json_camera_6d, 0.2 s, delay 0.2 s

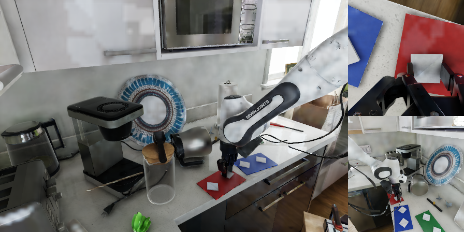R 232 244 846, 4 92 39, -70 30 -65, 43. Camera 576, -3 -92 -38
{"arm": {"position": [0.232, 0.244, 0.846], "rotation": [0.717, 0.243, -0.654, -0.696, 0.305, -0.650], "gripper": 0.043}}

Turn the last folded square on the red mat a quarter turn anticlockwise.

{"arm": {"position": [0.230, 0.248, 0.847], "rotation": [0.987, 0.025, -0.157, -0.155, 0.382, -0.911], "gripper": 0.042}}
